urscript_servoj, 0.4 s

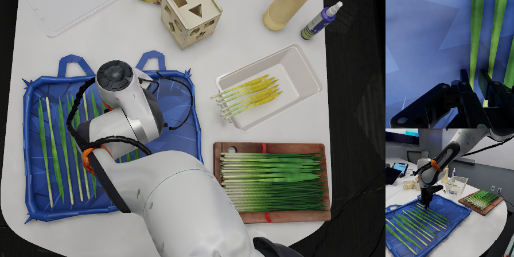R joints 19 44 5 -96 -5 140 15, 616 270 27, -2 -1 -100, -20 98 0, 20. Camera 435 198 853, 17 -15 -97, -1 -99 15
servoj([0.3323, 0.7688, 0.0898, -1.6699, -0.0939, 2.4378, 0.2562])
rq_move(198)

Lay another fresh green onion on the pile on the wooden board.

servoj([0.3317, 0.7998, 0.0891, -1.6494, -0.0950, 2.4582, 0.2532])
rq_move(201)
